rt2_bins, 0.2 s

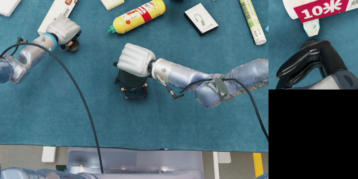R 398 17 86, 0 0 -100, 30 95 -1, 96, tips -29 75 128, -37 158 129, -35 80 77, -48 80 63, -63 76 56. L 526 262 20, -6 -7 -100, 85 -53 -1, 21, tips 11 100 102, 33 121 130, 34 76 83, 44 79 65, 61 78 58. Camera -4 1 854, 40 2 -92, 6 -100 0

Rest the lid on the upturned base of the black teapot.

0 123 106 148 134 135 112 5 128 128 128 128 128 128 128 128 128 128 128 128 128 128 128 126 124 154 129 128 128 255 128 128 128 128 128 128 128 128 128 128 128 128 128 128 128
